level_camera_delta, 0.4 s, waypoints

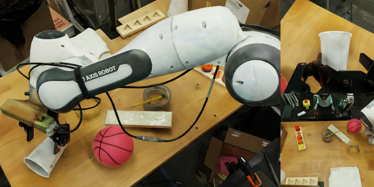R -278 810 364, -20 89 -42, -91 -1 42, 83. Camera 876, 0 83 56, 100 0 0

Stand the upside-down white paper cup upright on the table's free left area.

R513497497541501479500
